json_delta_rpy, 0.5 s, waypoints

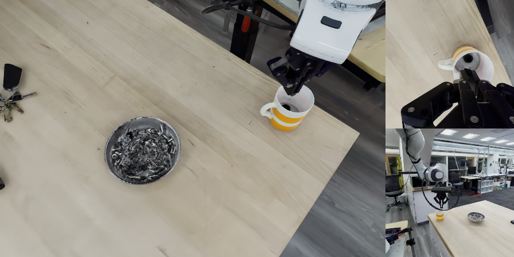R 423 228 123, -3 -3 -100, -91 41 1, 10. Camera 759 337 548, -30 -35 -89, -75 66 -1

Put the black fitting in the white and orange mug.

{"arm": {"position": {"x": -10.6, "y": 16.5, "z": 14.1}, "rotation": {"roll": 1.4, "pitch": -1.2, "yaw": -0.6}, "grip": 0.00}}
